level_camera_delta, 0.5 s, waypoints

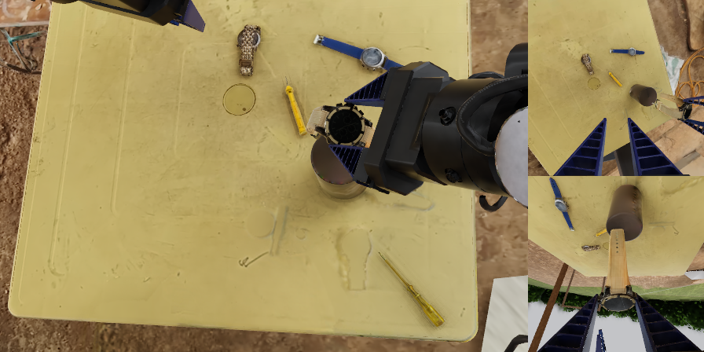R -29 617 207, -56 76 33, -35 14 -92, 49. L -186 549 309, 30 94 14, 88 -22 -41, 31. Camera 855, -18 95 24, 98 19 0

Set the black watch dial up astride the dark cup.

R518509494486504507483 L499500501501500501501
